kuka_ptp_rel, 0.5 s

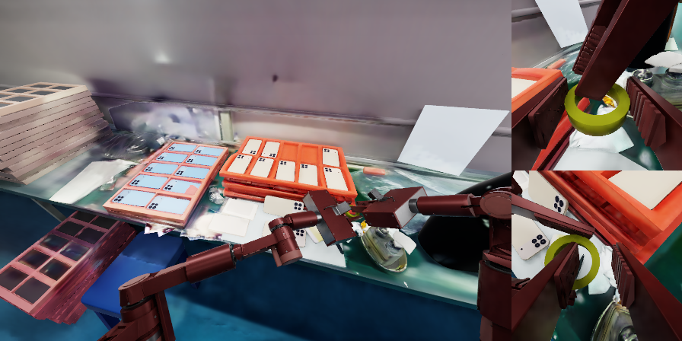R joints 146 -62 -82 -109 52 105 -18, 592 -344 170, 57 37 -74, 55 -84 0, 27. L joints 17 108 -18 -65 -31 23 0, 582 -324 161, 34 -90 -26, -93 -30 -20, 46. Base. Camera 219 0 646, 77 0 -64, 0 -100 0

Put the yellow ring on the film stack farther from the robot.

R: PTP_REL {A1 3.63, A2 0.25, A3 0.56, A4 0.00, A5 1.01, A6 3.50, A7 1.09}
R: GRIP(27.7)
L: GRIP(39.5)
